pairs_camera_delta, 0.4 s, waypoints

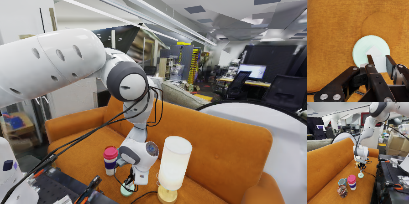R -140 469 745, -41 74 53, 58 -23 78, 25. Camera 799, 7 -94 -34

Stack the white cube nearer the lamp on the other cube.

position x=-4 y=-1 z=+3 rotation rx=+0.1 ry=+0.1 rz=+1.0 grip=-25
